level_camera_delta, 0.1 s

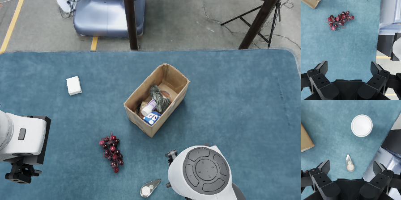R 81 669 40, 0 100 3, 42 2 -91, 85. L -281 566 94, 2 100 -1, 1 -1 -100, 85. Camera 885, 0 92 39, 100 0 0

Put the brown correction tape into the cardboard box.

R470550490497486500500
